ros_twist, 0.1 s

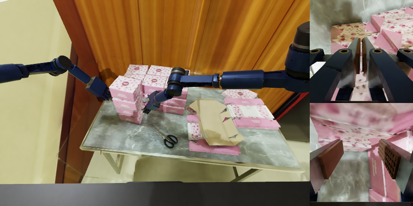R 565 59 136, 46 42 -78, 89 -24 40, 49. L 612 253 139, 10 -49 -87, 94 -25 25, 2. Base. Camera 19 0 746, 68 0 -73, -1 -100 0

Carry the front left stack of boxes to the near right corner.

right_twist: {linear: {x: 0.006, y: 0.015, z: -0.037}, angular: {x: 0.05, y: 0.27, z: -0.03}}
right_gripper: {position: 0.051}
left_twist: {linear: {x: -0.015, y: -0.019, z: -0.032}, angular: {x: 0.00, y: 0.00, z: 0.00}}
left_gripper: {position: 0.004}
cmd_vel: {linear: {x: 0.000, y: 0.000}, angular: {z: 0.00}}
